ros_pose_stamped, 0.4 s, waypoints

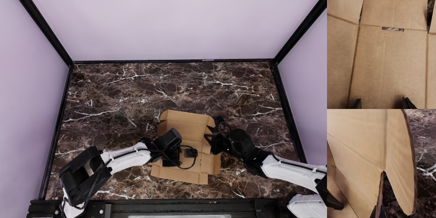R 291 -128 73, 55 61 -58, 42 -79 -44, 2. L 212 -10 16, -2 -54 -84, -100 4 0, 44. Camera 40 58 908, 42 0 -91, -1 -100 -1
right_pose: {position: {x: 0.2910, y: -0.1279, z: 0.0735}, orientation: {x: -0.880, y: -0.117, z: -0.351, w: 0.298}}
right_gripper: {position: 0.0015}
left_pose: {position: {x: 0.2121, y: -0.0096, z: 0.0161}, orientation: {x: 0.665, y: -0.693, z: 0.194, w: 0.202}}
left_gripper: {position: 0.0435}

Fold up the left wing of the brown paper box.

right_pose: {position: {x: 0.2797, y: -0.1191, z: 0.0901}, orientation: {x: -0.896, y: -0.095, z: -0.276, w: 0.334}}
right_gripper: {position: 0.0000}
left_pose: {position: {x: 0.2105, y: 0.0007, z: 0.0054}, orientation: {x: 0.677, y: -0.690, z: 0.178, w: 0.187}}
left_gripper: {position: 0.0442}
